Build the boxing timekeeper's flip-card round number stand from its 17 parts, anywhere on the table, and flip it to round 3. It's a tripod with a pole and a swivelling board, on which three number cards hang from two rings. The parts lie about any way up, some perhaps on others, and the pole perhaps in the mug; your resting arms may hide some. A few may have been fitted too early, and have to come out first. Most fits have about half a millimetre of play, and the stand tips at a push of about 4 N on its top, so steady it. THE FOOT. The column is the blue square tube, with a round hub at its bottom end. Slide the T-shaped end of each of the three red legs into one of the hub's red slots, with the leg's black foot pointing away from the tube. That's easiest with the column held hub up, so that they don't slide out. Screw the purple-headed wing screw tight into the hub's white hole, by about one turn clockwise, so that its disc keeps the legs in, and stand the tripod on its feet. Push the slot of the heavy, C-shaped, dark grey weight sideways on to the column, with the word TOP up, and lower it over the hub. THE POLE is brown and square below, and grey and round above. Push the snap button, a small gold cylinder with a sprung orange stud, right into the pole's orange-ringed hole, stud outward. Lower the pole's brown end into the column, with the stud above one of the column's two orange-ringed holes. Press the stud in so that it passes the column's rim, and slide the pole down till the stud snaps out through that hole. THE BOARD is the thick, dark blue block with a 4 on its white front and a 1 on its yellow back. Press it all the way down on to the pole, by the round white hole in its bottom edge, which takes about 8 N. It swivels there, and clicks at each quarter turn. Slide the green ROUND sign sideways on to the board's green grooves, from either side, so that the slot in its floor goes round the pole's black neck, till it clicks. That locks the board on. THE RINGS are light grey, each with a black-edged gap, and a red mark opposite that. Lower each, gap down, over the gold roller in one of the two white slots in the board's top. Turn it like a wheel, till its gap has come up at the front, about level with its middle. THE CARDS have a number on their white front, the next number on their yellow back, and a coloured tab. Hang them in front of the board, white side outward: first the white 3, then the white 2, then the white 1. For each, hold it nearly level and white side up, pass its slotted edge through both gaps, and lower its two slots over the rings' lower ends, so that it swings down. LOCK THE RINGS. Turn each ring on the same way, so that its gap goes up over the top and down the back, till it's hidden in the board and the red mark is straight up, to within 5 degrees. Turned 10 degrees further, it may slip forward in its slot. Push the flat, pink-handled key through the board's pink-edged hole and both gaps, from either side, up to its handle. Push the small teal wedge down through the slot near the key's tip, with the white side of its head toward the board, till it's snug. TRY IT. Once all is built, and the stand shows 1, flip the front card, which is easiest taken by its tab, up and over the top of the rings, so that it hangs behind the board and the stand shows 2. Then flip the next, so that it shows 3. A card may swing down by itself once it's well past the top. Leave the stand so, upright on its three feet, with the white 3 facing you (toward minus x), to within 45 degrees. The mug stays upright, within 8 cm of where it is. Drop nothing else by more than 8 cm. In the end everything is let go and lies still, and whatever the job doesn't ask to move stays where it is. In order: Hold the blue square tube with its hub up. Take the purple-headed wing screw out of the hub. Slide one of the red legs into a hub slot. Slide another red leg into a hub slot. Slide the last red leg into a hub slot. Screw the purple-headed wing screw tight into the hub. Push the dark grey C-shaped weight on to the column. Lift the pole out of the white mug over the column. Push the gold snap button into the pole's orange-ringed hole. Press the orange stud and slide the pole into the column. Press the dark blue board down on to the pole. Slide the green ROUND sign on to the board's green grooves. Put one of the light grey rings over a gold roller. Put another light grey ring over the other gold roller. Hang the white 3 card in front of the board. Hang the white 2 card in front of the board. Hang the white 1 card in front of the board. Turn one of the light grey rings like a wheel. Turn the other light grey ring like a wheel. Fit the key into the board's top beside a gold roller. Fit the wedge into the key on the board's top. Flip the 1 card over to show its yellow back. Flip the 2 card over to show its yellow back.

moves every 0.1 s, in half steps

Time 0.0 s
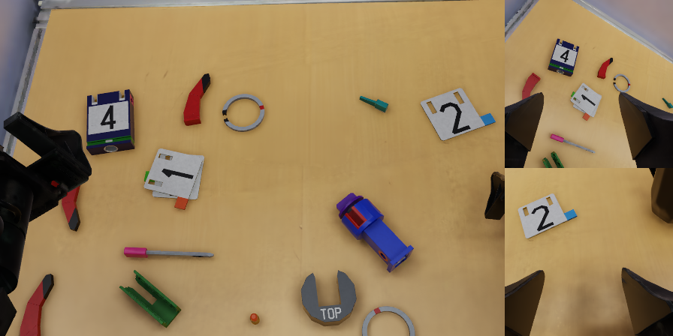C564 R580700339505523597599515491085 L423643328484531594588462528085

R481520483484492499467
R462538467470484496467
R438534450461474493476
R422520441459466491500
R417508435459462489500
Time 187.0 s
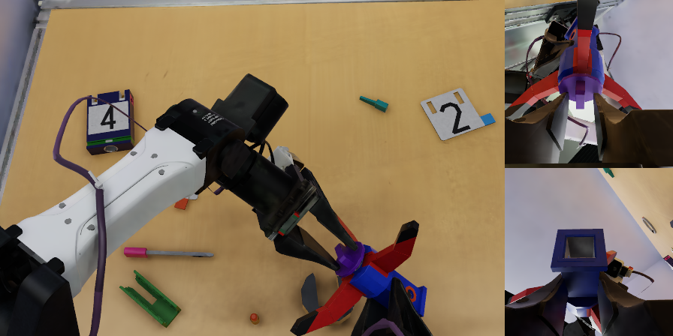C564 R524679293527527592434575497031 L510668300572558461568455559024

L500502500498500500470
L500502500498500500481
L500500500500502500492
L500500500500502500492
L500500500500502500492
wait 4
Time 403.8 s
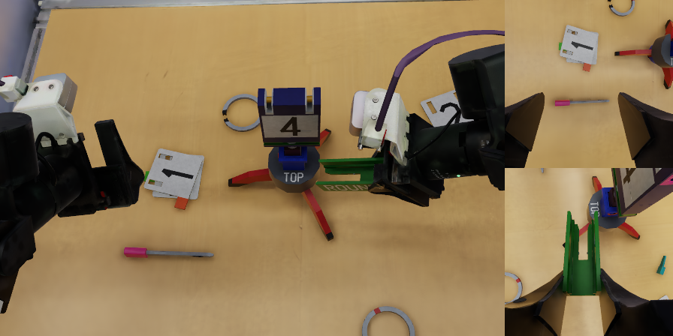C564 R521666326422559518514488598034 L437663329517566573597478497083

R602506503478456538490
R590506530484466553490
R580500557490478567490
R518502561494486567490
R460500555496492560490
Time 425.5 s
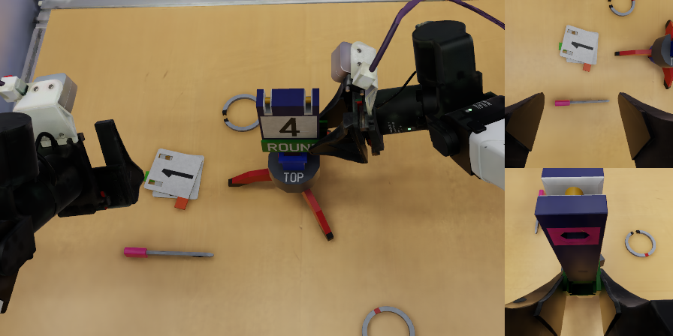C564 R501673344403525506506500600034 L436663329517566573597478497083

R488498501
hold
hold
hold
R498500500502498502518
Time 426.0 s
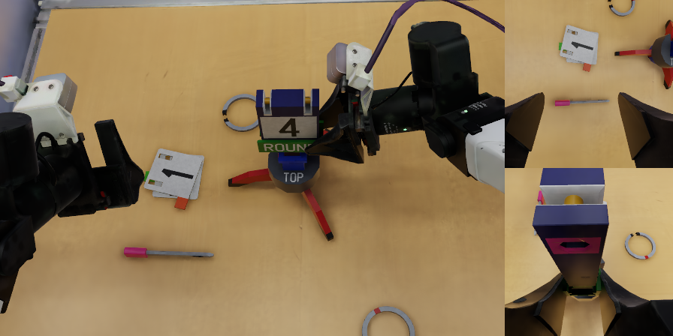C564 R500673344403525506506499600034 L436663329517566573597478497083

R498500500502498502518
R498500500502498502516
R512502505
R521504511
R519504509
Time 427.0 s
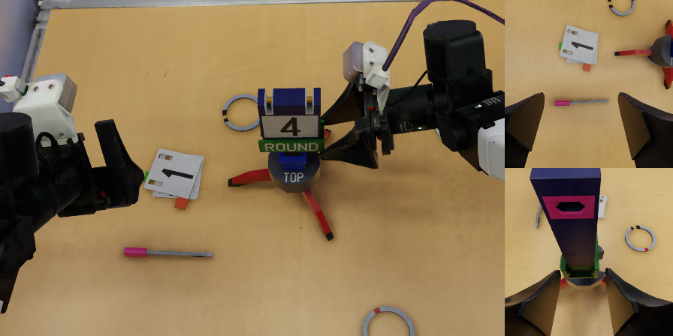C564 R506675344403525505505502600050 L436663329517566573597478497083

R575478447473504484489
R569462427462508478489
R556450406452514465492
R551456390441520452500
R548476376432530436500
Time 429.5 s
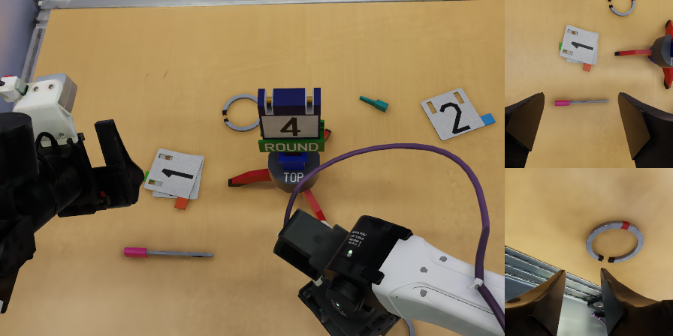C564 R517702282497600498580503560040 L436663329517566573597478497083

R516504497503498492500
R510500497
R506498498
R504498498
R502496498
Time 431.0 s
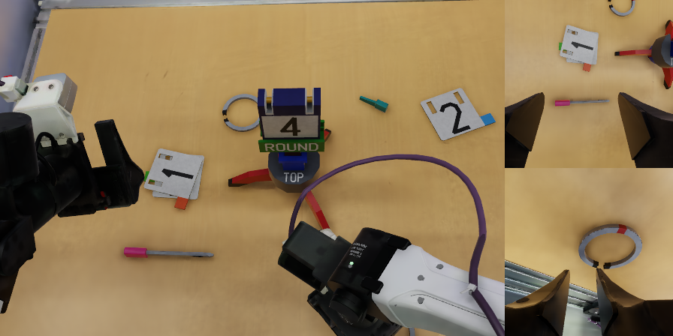C564 R519706281499600500580500560031 L436663329517566573597478497083

R487532509500498506500
R488530507
R494530502
R496530500498496500500
R498530498
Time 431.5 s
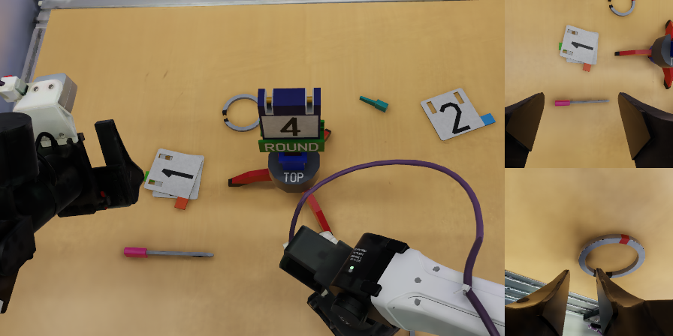C564 R519709281499600501580500560031 L436663329517566573597478497083

R498530500496498498500
R498526500
R496520502
R494516502
R494514502
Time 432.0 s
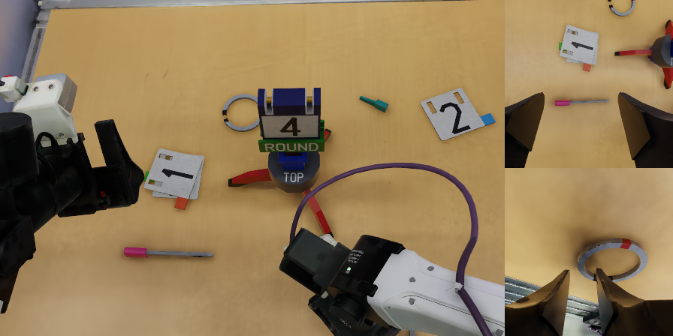C564 R519711281500600500580500560031 L436663329517566573597478497083

R494514502
R494514502
R496512500
R496508500
hold
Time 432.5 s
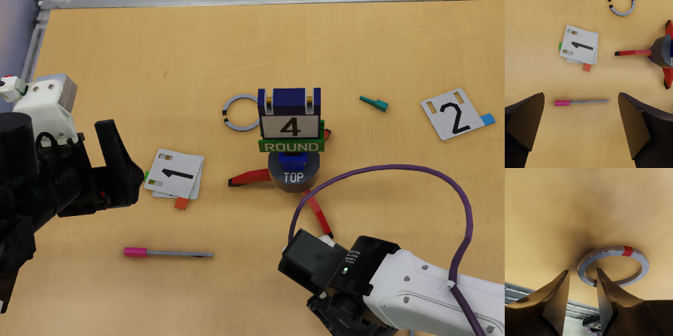C564 R519713281500600500579500561031 L436663329517566573597478497083

hold
hold
hold
R500498500500500500469
R500498500500500500469
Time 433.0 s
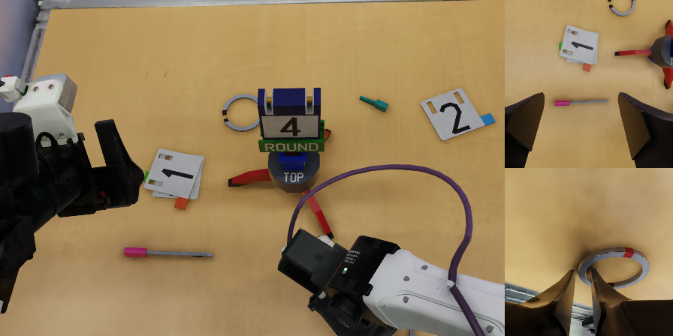C564 R518713281500600500579500561014 L436663329517566573597478497083

R500498500500500500481
R500498500500500500493
R500498500500500500493
R500498500500500500493
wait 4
R510476493498498496493
R517452487494498494493
R510418493492498503493
R498388504493498517493
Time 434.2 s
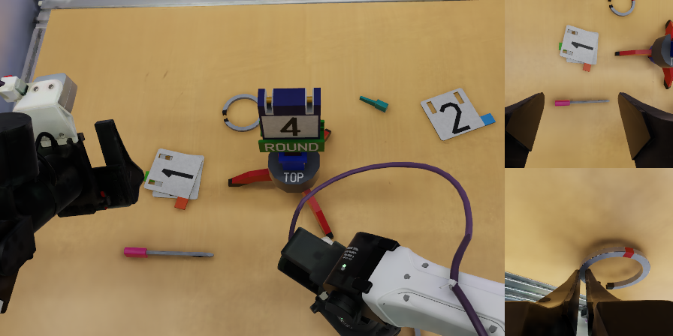C564 R520709280502600496578501562008 L436663329517566573597478497083

R478356526499494544493
R469338544502492564493
R462330559509488578493
R456330565514484587493
R451332571524476593493
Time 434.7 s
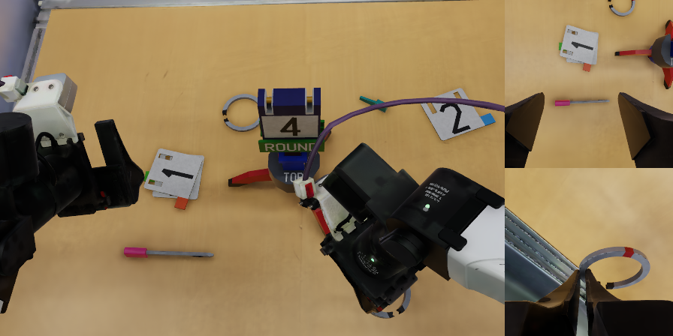C564 R515682291464593500572528563008 L436663329517566573597478497083

R447330576533472596493
R442324588547466601493
R438314596561464604493
R441308600577458601493
R445300600589456598493
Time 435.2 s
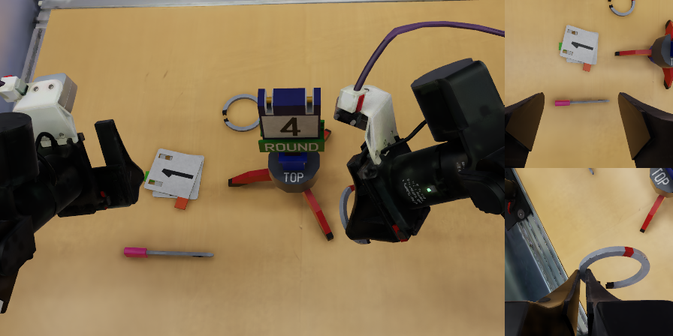C564 R510658309422562511545543578008 L436663329517566573597478497083

R448302596600454589493
R454304591610454583493
R462322583613456571493
R467344576614458560493
R471386572605464547493
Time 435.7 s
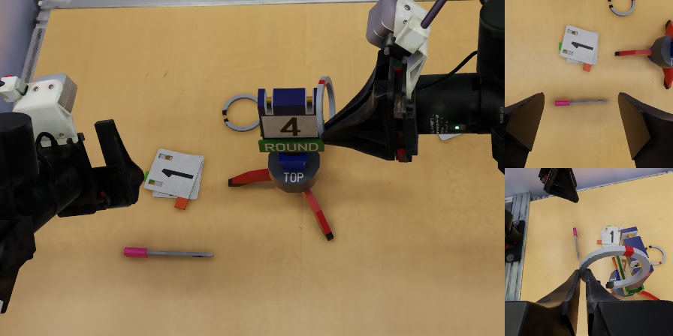C564 R504633326402517514516508598008 L436663329517566573597478497083

R477420568599468537493
R483468551576478525493
R490504537559484516493
R497528518535492510493
R499538508518496505493
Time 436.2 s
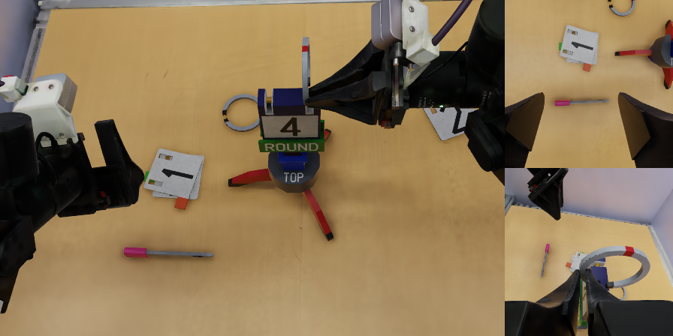C564 R500635335400502506506480598008 L436663329517566573597478497083

R502520504512498503493
R502502504512498503493
R502488504514500505493
R502486504512500505493
R504488504510500503493
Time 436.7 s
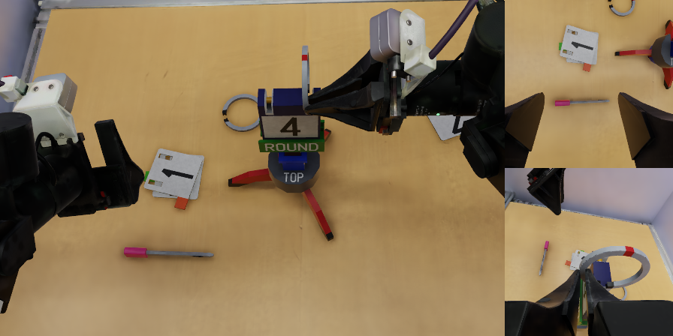C564 R500638335400502505505478597008 L436663329517566573597478497083

R504490502508500503493
R502492502508500503493
R502494502
R500496500
hold
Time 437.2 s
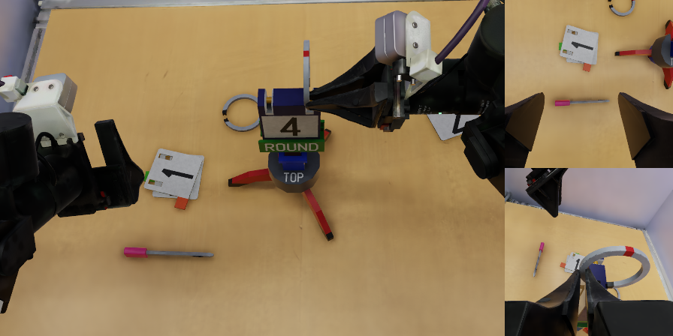C564 R501636336400500505505473596008 L436663329517566573597478497083

hold
hold
hold
R502508500
R504512500500498500493
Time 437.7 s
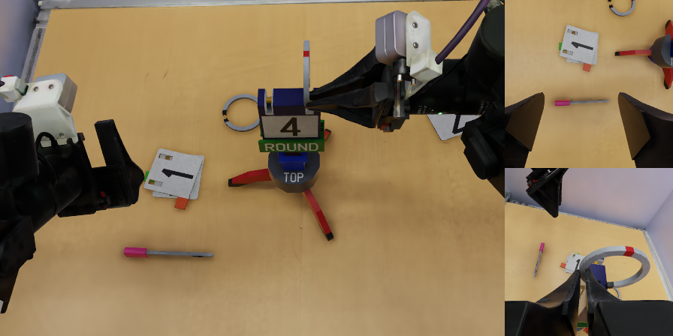C564 R501637335400500505505474596008 L436663329517566573597478497083

R504516500
R504516502500498500493
R500516502
R500516502
R500512502
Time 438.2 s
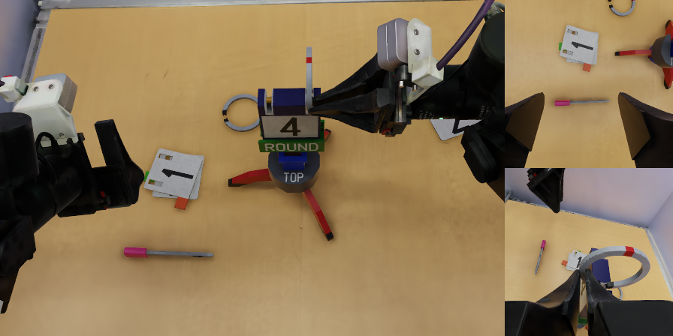C564 R501640335400500505505474597008 L436663329517566573597478497083

R498506502
hold
hold
hold
R498508502502500500493
R498514502
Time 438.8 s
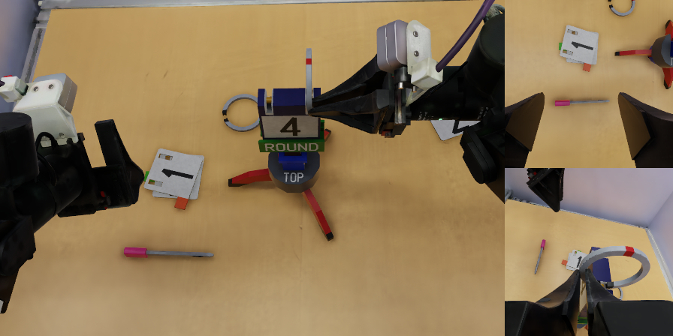C564 R501640336400500505504474597008 L436663329517566573597478497083

R500514502
R500516502
R500516500
R500518500
R500516500
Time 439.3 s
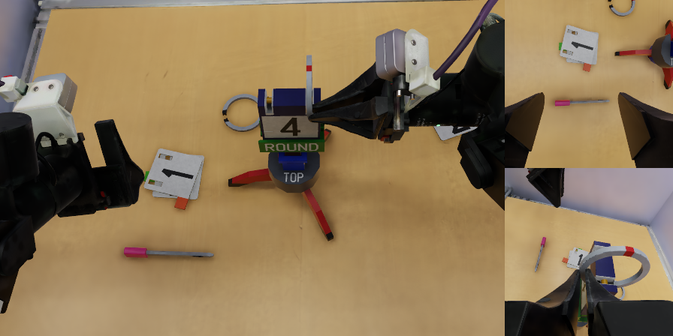C564 R501644335400500505504474597008 L436663329517566573597478497083

R500508502
R498502500
R500502500
hold
R500500498482500499493
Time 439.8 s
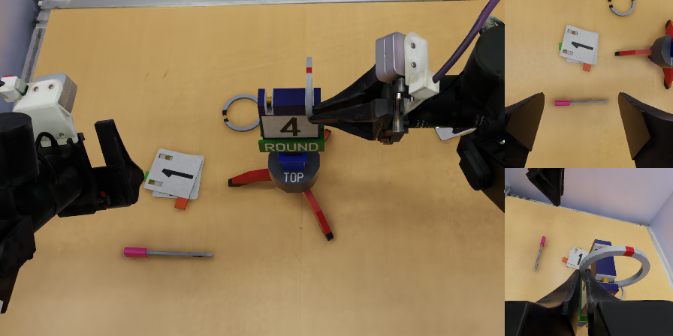C564 R501644336400500505504474596008 L436663329517566573597478497083

R500498496464500500493
R500492494452500501493
R500484496444500500493
R498484498442500500493
R498482500442500500493
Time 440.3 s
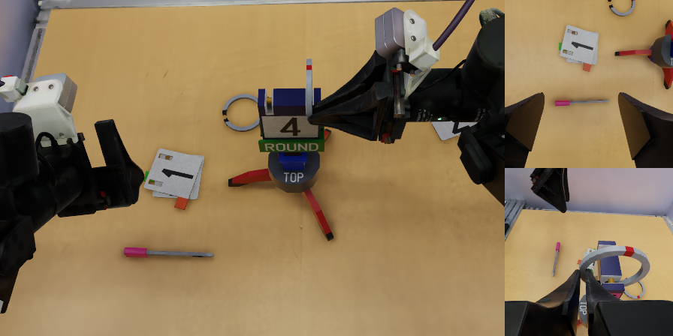C564 R501642335400500505505495600008 L436663329517566573597478497083

R500482502444500502493
R500482502444500502493
R500482504446498502493
R500484504448498502493
R500488506456498501493
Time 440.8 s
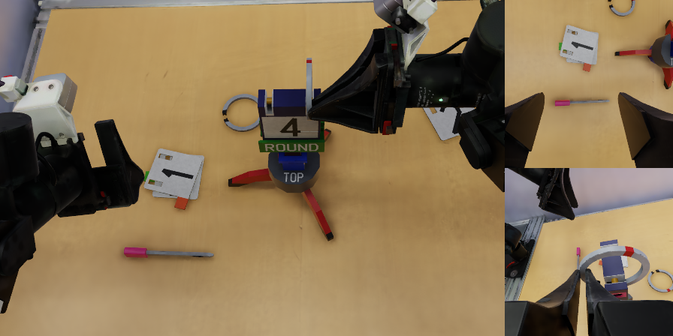C564 R501640336400499505505523597008 L436663329517566573597478497083

R500490506464498500493
R498494504474498500493
R498496502482498499493
R498496500488500499493
R500496500490500499493
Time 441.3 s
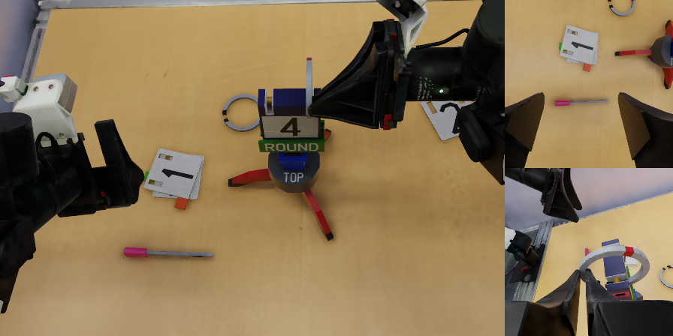C564 R501640337400499505505532595008 L436663329517566573597478497083

R500498500492500499493
R500490500466498500493
R502482500444498502493
R502478504426498503493
R502478506420498503493
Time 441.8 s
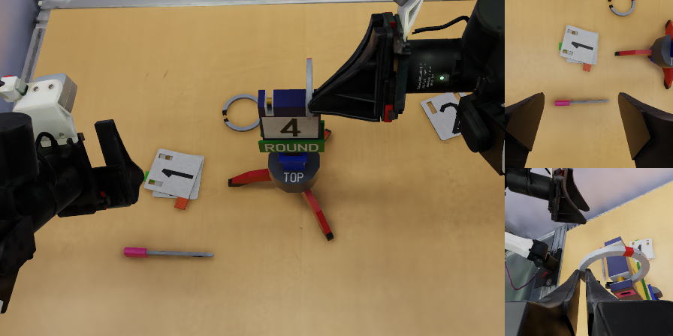C564 R501638337400500505504553584008 L436663329517566573597478497083

R501478508420498503493
R501480510420498503493
R501480512422496503493
R501480512422496503493
R501482514424496503493
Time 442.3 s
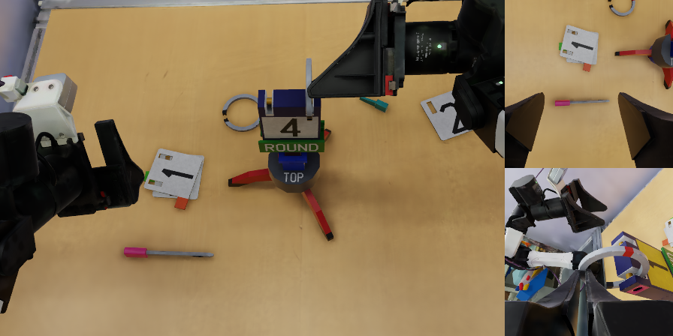C564 R501636341400500505503586551008 L436663329517566573597478497083

R503482514424498505493
R503486514428498505493
R503488516432498505493
R501494514450496503493
R501500512466496502493
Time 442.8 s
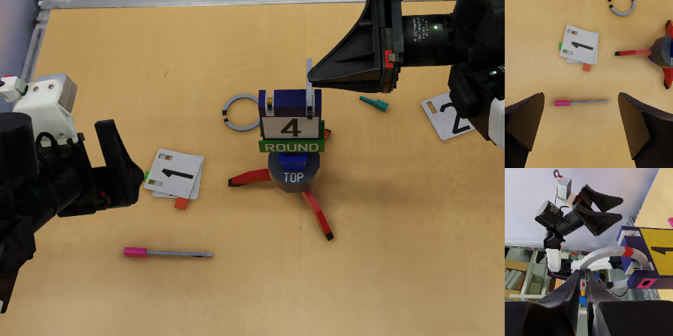C564 R502636344400501504501599511008 L436663329517566573597478497083

R500500506482498501493
R500500502494498502493
hold
hold
hold
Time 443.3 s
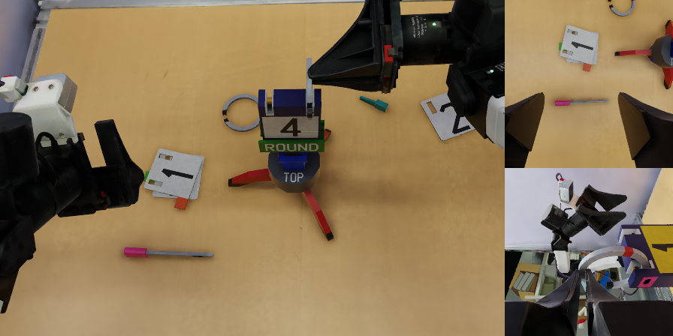C564 R502636345400500504500600504008 L436663329517566573597478497083

hold
hold
R500500498504500500518 L515506521500504502460
R500500498502500500518 L529510544502510506460
R522500495502498500516 L551522577499516510467
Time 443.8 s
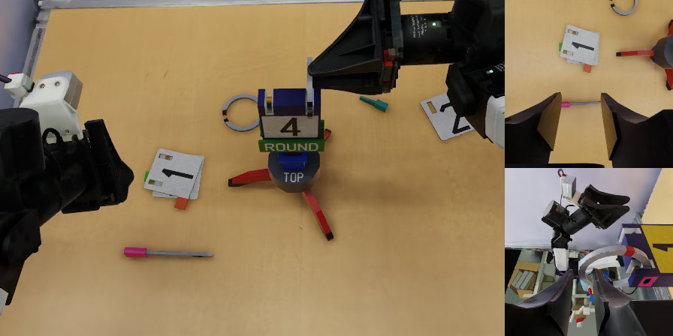C564 R502636345400500503500600505024 L438666331517568571598479497044

R545500489502496500500 L569524598497522512494
R570506493502500498500 L580518613497528514500
R584508494502506496500 L582516617497530516500
R607508487507530489500 L582516613495532516500
R624504472515550483500 L583520607493534519500
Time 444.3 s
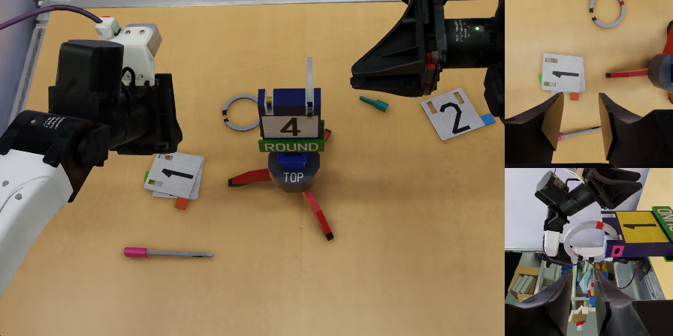C564 R517641346401503510503600503024 L452674352522576562597486483040

R635502451520572467500 L583526599491538521500
R637502445525586450500 L584534587486542523500
R626514439519588433500 L587546576486546525500
R620536438509586421500 L591552572484550525500
R618552438498578412500 L589572546488552523500
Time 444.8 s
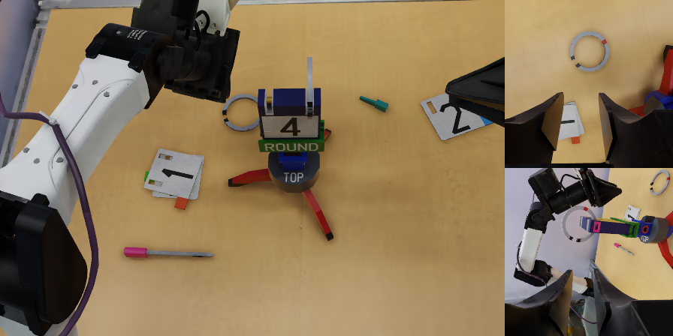C564 R542635336422521559535593512024 L469681374525581552592496462040

R624566433486574405500 L586586526489550521500
R622562430479564399500 L561596488491538515500
R621540428477556395500 L545588477495528508500
R610514432479542401500 L526570476496518504500
R600502435480534409500 L517560481494512502500
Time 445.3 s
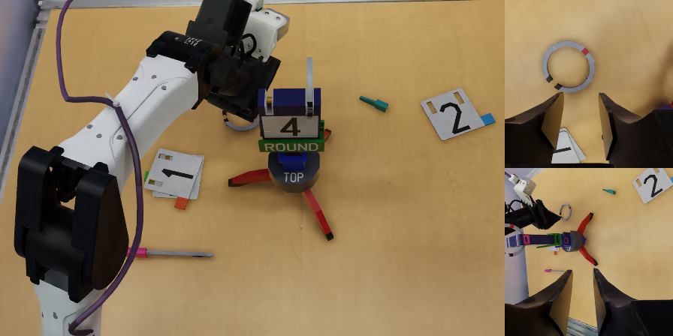C564 R561639326469555577578561488024 L477699373525587543585501447040

R569496451483522433500 L515534489496508500500
R548490467489514455500 L518524493498508500500
R531494478492508472500 L515522489496508500500
R519500487495504482500 L515520487496508500500
R511502487497502488500 L513520485494508500500
